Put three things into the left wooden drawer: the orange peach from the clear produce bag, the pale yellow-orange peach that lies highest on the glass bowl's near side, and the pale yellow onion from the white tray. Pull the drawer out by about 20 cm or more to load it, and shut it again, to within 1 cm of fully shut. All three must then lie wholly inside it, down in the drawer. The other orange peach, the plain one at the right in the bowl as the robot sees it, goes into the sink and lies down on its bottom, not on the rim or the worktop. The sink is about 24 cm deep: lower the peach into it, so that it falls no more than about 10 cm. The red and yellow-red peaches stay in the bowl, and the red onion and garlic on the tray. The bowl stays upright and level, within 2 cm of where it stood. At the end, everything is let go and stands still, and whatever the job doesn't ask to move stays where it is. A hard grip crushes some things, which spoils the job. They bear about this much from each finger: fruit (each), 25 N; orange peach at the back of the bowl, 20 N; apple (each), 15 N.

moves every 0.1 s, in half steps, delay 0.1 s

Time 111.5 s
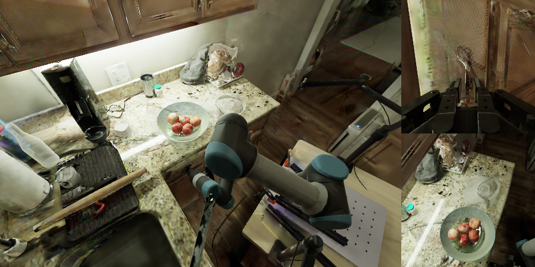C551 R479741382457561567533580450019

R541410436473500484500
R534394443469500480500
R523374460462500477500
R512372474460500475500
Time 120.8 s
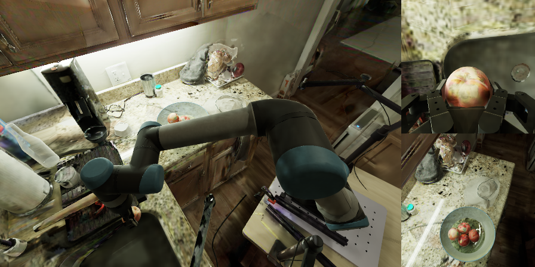C551 R435683301505600491548490413057

R490582415495488495500
R493594438495492497500
R498584472
R502566484
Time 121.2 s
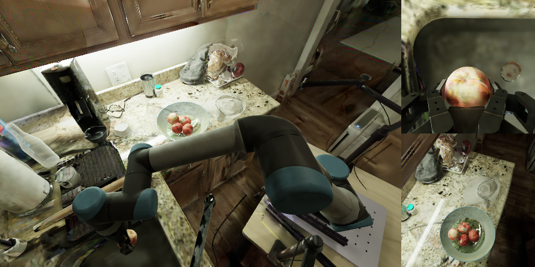C551 R433695286507599488554487417057

R503538495
R504524497
R502514500
R502514500
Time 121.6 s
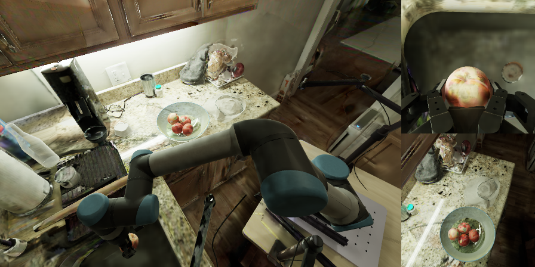C551 R433700285507599488554486417057

R502512500
R502512500
R502508500
R502506500
hold
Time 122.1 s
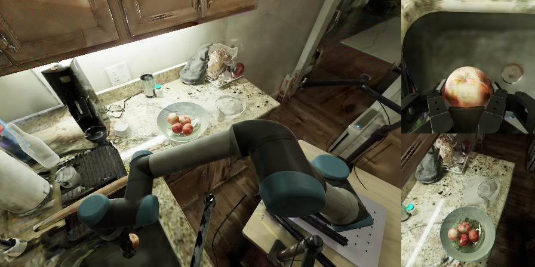C551 R433702285507599488554486417057

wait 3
R500514500
R500528500
R500566500
R500592500
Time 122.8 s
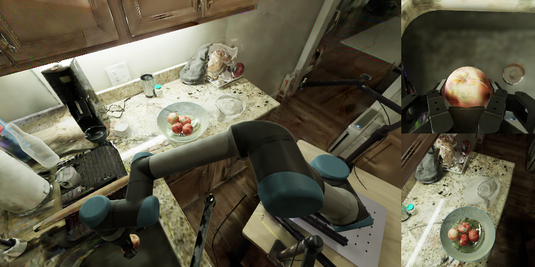C551 R433705285507599488554486417057

R500626502
R500636502
R500646502
R501644504
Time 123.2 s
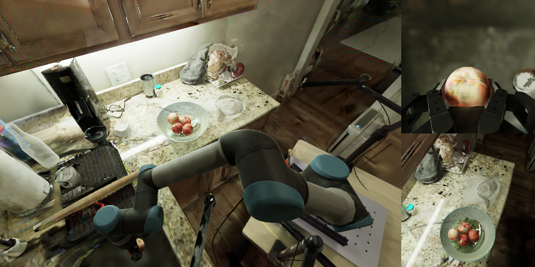C551 R433727285507599488554486417057

R501640504
R501634504
R498608502
R496584503
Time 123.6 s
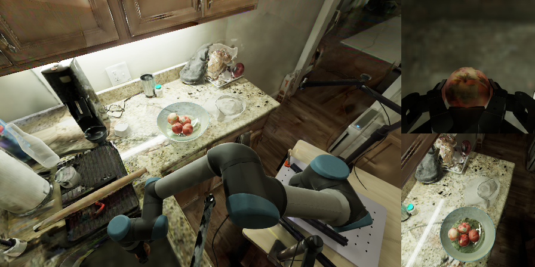C551 R434753285508599488554486417057

R496552503
R496538503
R496518503
R496510503
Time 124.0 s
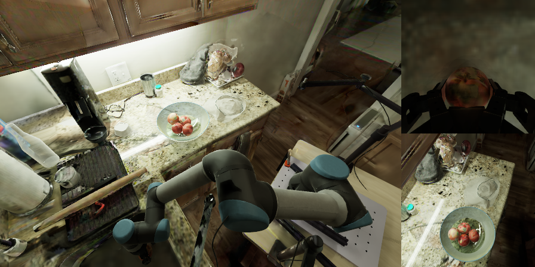C551 R434763285508599488554486417057

R496502503500500500528
R496500503500500500528
R496500503500500500526
R496500503500500500514
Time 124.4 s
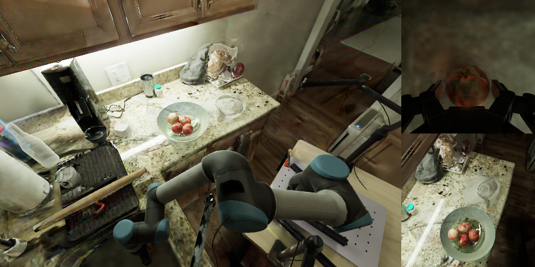C551 R434764285508599488554486417077

R496498503
hold
hold
hold
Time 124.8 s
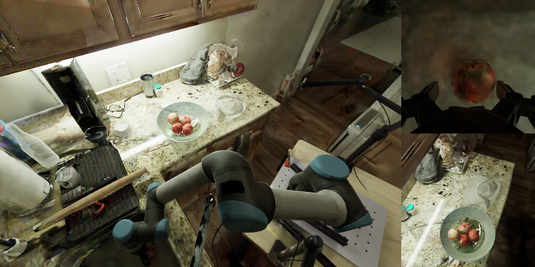C551 R433764285508599488554486417085

hold
R500484502
R500470502
R500428500
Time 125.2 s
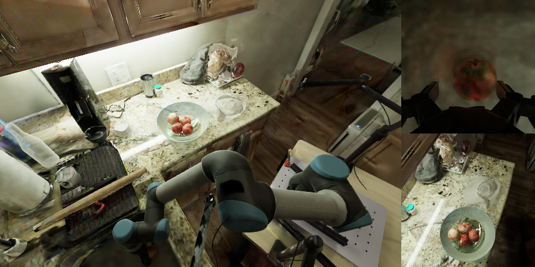C551 R434763285508599488554486417085

R498396500
R496362499
R498350498
R498340498
